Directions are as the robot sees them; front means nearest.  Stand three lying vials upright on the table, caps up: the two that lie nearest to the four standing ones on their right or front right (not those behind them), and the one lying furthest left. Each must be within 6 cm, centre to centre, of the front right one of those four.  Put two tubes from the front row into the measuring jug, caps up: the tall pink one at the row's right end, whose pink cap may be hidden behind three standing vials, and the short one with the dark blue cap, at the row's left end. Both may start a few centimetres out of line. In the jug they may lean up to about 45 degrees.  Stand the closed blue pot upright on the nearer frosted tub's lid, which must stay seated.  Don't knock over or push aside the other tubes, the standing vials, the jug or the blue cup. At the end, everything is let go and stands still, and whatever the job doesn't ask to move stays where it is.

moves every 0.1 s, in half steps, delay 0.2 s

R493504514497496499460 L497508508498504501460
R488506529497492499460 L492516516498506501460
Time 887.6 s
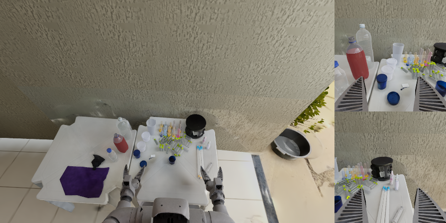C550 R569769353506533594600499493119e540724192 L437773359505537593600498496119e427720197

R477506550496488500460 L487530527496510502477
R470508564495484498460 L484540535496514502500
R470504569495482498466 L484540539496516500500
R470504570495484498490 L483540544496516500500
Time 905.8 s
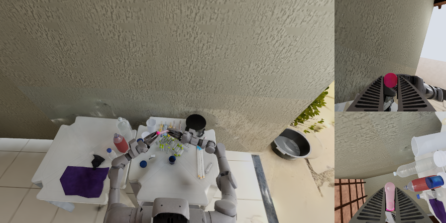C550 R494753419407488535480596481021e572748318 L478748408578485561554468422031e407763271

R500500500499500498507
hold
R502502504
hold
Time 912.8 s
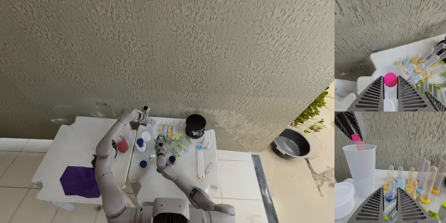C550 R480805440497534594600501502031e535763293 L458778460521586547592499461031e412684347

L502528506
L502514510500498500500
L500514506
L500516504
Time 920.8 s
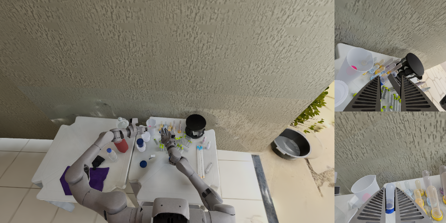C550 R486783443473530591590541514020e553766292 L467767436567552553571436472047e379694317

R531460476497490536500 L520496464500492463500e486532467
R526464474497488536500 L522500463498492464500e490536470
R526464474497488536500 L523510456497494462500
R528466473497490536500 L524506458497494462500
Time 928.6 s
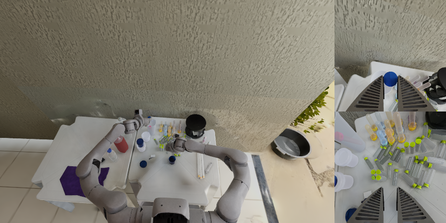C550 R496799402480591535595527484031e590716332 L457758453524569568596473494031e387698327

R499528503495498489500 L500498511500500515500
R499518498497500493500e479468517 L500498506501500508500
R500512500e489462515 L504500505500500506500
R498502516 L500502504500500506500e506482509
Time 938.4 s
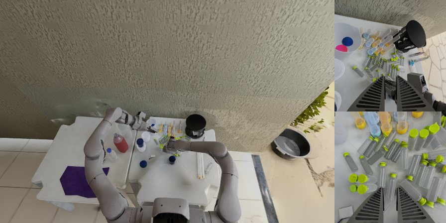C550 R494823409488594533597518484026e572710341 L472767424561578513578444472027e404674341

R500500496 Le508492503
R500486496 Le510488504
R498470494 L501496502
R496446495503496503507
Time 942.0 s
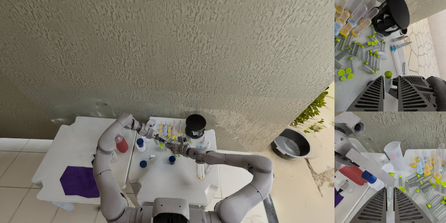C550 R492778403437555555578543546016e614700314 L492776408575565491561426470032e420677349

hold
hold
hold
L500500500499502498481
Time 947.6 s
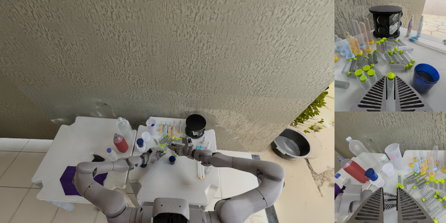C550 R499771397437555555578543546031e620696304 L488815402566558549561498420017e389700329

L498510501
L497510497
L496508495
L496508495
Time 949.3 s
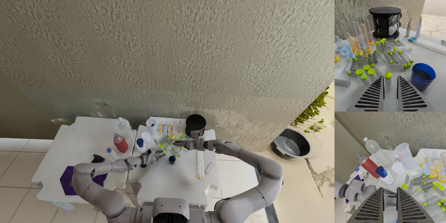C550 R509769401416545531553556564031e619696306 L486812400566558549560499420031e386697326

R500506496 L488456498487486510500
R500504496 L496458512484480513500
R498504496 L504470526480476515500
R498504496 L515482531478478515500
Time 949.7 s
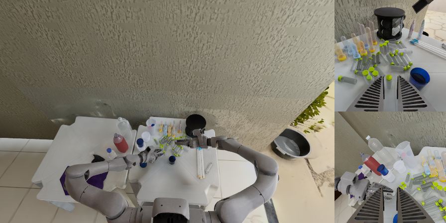C550 R512771402414544527550557565031e617697310 L483804400559564549566496425031e382690322

L520490533478478515500
L518494538478478515500
L518496538479478517500
L518496538479478517500
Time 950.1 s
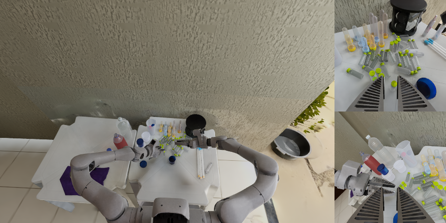C550 R512771402415545526550557565031e617697310 L485802406543577547580492440031e390683331

L520496537478478515500
L518496540478478515500
L518494540478478515500
L520494539478476515500e605498541
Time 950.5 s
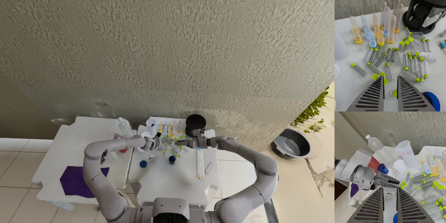C550 R512771402415545526550557565031e617697310 L487802414524590537591492460031e409677343

L520494539479476517500e618504536
L518510529478480515500
L520512527481484512500
L516510517488490507500
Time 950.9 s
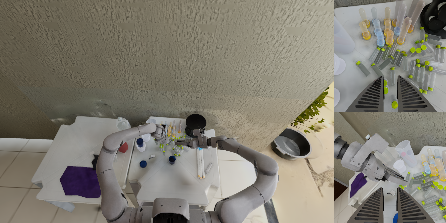C550 R512771402415545526550557565031e617697310 L489802421510596527597497476031e427677350

L513514505495496504500
L508518499
L505516496
L502514499
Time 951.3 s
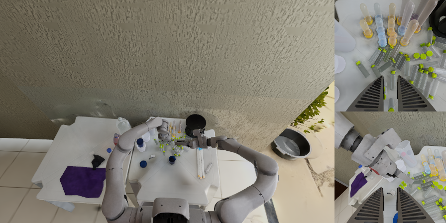C550 R512771402415545526550557565031e617697310 L491805424503598520598500482031e442680352

L499512503
L499512503
L500510504e511498500
L500510504e513498499
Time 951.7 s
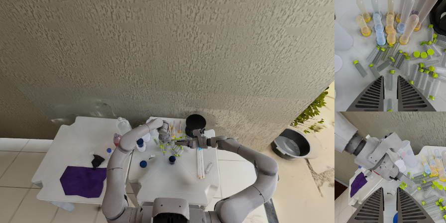C550 R512771402415545526550557565031e617697310 L491807424503598520598500482031e444682352

L505500507
L502498506
L502498504
L501498502
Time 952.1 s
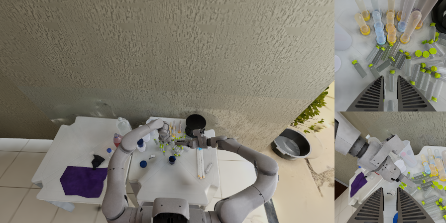C550 R512771402415545526550557565031e617697310 L491810424503598520598500482031e445682352

L501498502
L501498502
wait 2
L502512504500502500493
L503526503500502500493
L502542499
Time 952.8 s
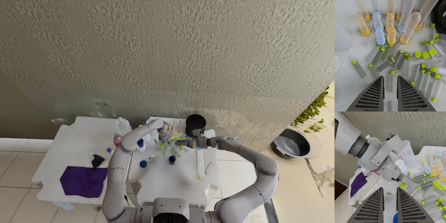C550 R512771402415545526550557565031e617697310 L492810425504598520598500482030e446683352

L504546498
L503544497
L502536495498504501500
L500530496
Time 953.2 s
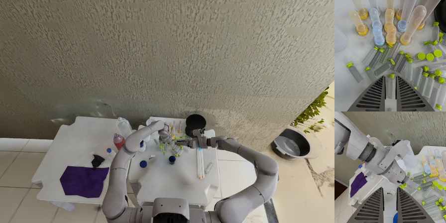C550 R512771402415545526550557565031e617697310 L492816426504598521598500482024e449687352

L500520496
L500516496
L498516496e498512501
L498516496e498512501
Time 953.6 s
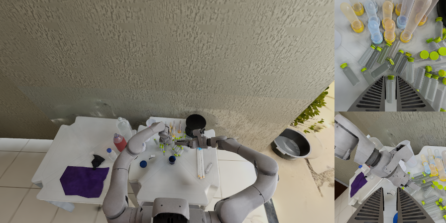C550 R512771402415545526550557565031e617697310 L493821426504598520598500481024e453691352

L497518493
L498516494
L503512497
L501510497
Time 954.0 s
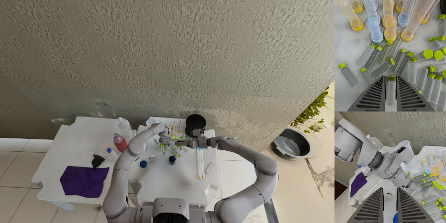C550 R512771402415545526550557565031e617697310 L492823426504598520598500481024e453693352

L500508496
L498506494
L498504494
L498504496
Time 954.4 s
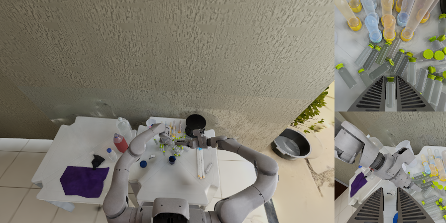C550 R512771402415545526550557565031e617697310 L493824426504598520598500481024e454694351

L497504497
L497504497
L498502496
hold
hold
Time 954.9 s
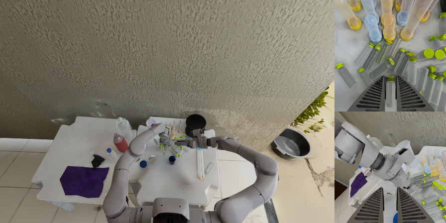C550 R512771402415545526550557565031e617697310 L493825426504598520598500481024e454694351

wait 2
L498500501500500500488
L500502500500500500488
L500500500500500500495
hold
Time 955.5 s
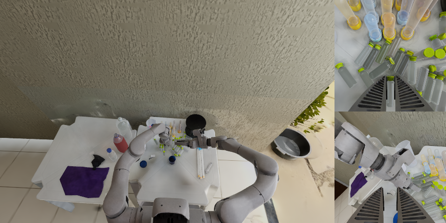C550 R512771402415545526550557565031e617697310 L493825426504598520598500480017e454694351

L500486500
L500472500
L503446503503500497507
L506426504506502493500
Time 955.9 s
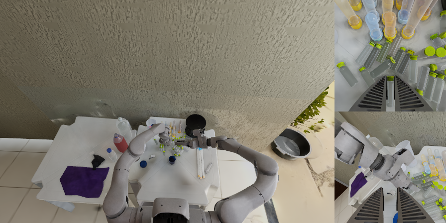C550 R512771402415545526550557565031e617697310 L492824425503598519598501480016e453693352

L502440510506500493500
L501444513508504488500
L506440509514510481500
L503436512521514476500e372476483
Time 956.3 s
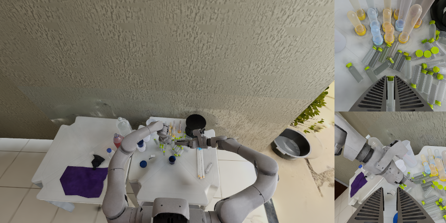C550 R512771402415545526550557565031e617697310 L493813424508597522597497477016e439685352

L500440511522514474500e370490473
L494452502519514473500
L496454502519514473500
L498448505521514472500
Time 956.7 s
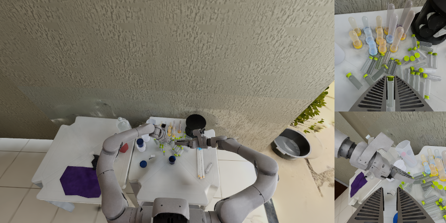C550 R512771402415545526550557565031e617697310 L494803426525591532593487466016e420681349

L499444507521514472500
L499446507521514472500
L500448506521514472500
L500448504519514473500
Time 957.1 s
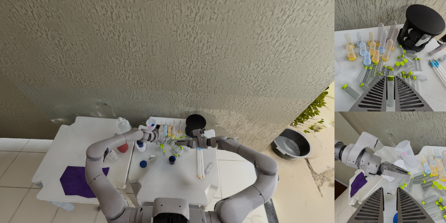C550 R512771402415545526550557565031e617697310 L494793426545579540584476452016e402682341

L497450503520514475500
R489502509503492501500 L496454502522514474500e455530458
R474506517504486500500 L497460497521514472500e461536462
R461520527511478500500 L495472487519514473500
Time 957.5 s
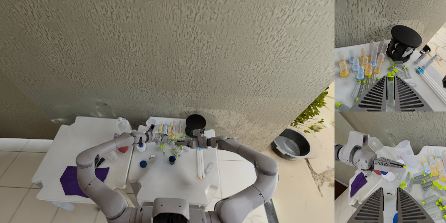C550 R511771402414545525549557566031e616697312 L495783426564563544573470438016e392685333

R454532530513472501500 L495474483520514475500
R447540528511474500500 L493480477520514475500
R446538522508480499500 L491490473518514475500
R461524511504488500500 L493498483511508485500
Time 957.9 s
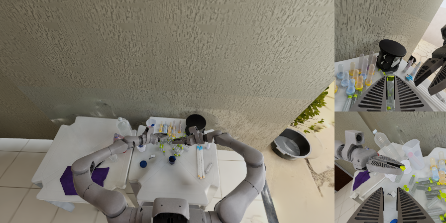C550 R504775407411543514538552576031e607701322 L495776422579543543558467426016e386692327

R468518507502494499500 L496502484511506489500
R470514506 L497498482510508487500
R472512505e483522507 L497500482508506488500
R476510505e486522503 L498500486507504491500
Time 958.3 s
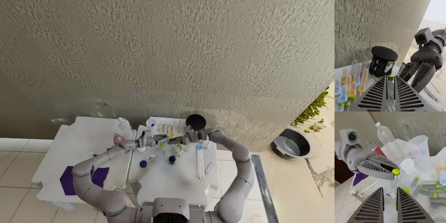C550 R497780409410544508532550580031e598706330 L494775418587530540549468419016e385698326

R487518501500500500500 L501500487508504493500
R492510501 L501500491505504496500
R493504503
R491502504
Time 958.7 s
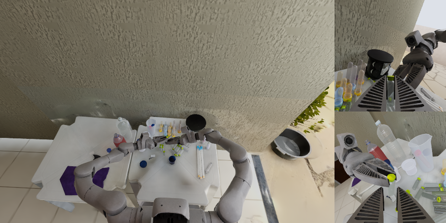C550 R492782410410544508532550581031e595709331 L494775415589523539544469416016e386701326

R490502506
R490500506
R490500506
R491500506
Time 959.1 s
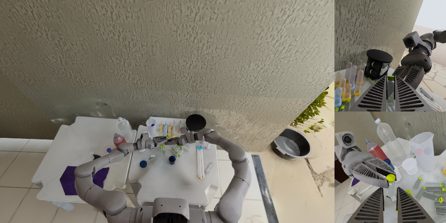C550 R490784409410544508531550581031e594710331 L494775415590522538544469415016e386702326

R496496506
R499494507
R499494507
R499494507
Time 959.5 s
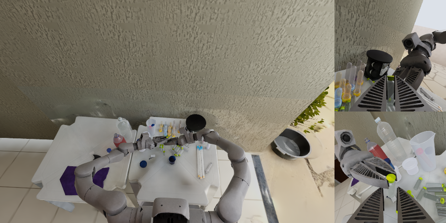C550 R489785409410544508531550581031e594711331 L494775415590522538544469415016e386702326

R499494507
R500496504
hold
hold
hold
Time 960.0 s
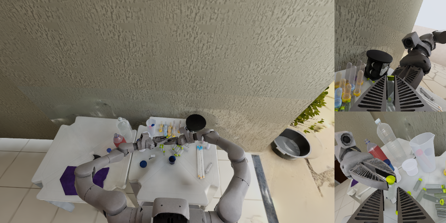C550 R489784410410543508531550581031e594711331 L494775415590522538544469415016e386702326

R501500502500500500482
R501500502500500500482
R499500498500500500491
hold
hold
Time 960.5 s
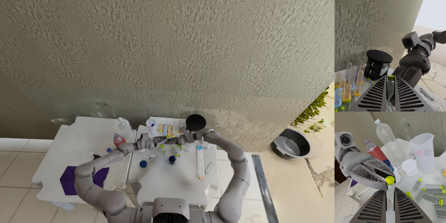C550 R489784410410543509532549581018e593711331 L494775415590522538544469415016e386702326

hold
R500500500500498500506
hold
hold
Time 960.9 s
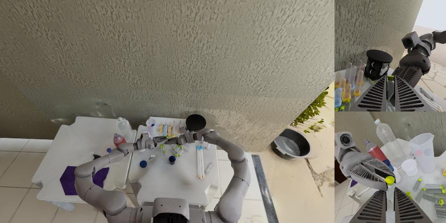C550 R489784410410543509532549581018e594711331 L494775415590522538543469415016e386702326

hold
hold
L500502500500500500517
L500502500500500500517
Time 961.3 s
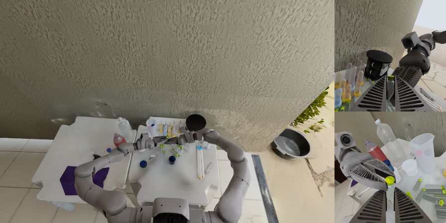C550 R489784410410543508531549581018e593711332 L494775415590522538543469415016e386702326

L500500500500500500510
hold
hold
hold
